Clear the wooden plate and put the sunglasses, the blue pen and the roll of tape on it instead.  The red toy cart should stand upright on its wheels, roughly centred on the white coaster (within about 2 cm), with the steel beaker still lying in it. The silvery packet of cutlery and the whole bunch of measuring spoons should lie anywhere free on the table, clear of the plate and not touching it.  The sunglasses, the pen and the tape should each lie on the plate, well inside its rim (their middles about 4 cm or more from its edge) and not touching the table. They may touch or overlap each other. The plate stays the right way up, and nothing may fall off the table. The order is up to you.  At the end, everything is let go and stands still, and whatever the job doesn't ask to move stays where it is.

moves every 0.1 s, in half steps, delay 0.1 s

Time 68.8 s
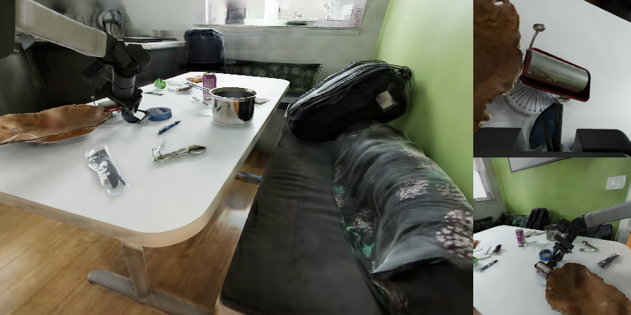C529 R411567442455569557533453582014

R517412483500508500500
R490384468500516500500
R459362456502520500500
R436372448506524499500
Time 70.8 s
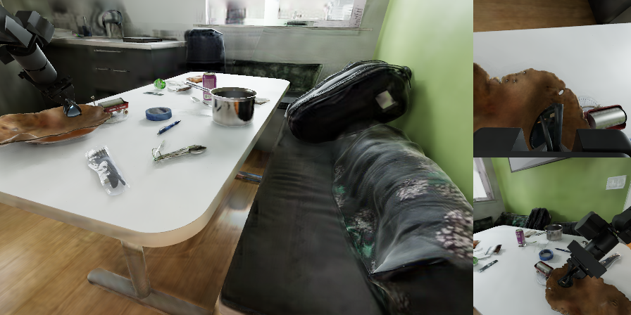C529 R375555420476572566558457569014

R492498497508504499500
R491500496508502499500
R491502494506502499500
R491506492506502501500
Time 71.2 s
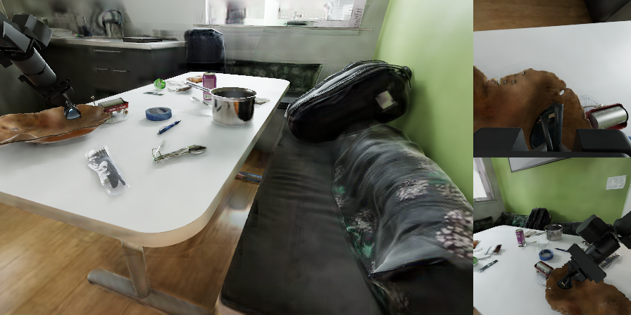C529 R374557420478570568559455566014

R494506491
R495502493
R497498493
R497496495
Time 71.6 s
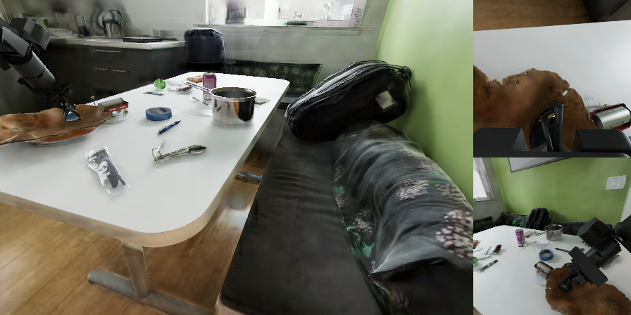C529 R374558420478570568560454566014

R497498493
R498498491
R496500491
R498498491
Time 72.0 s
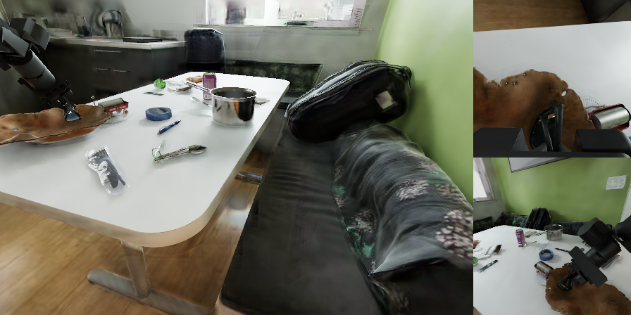C529 R374558420478569569560454565014

R497492495
R500486502
R499482504
R499484504
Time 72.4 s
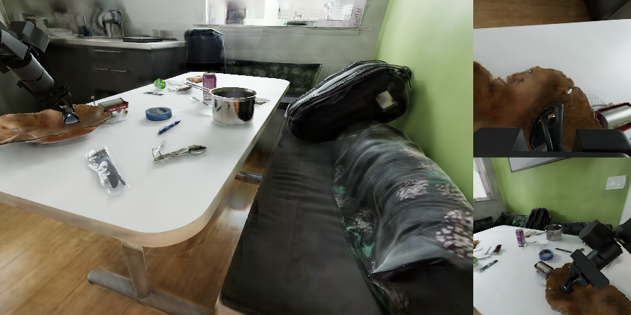C529 R373559419478570568560455566014

R500490502
hold
hold
R500504498
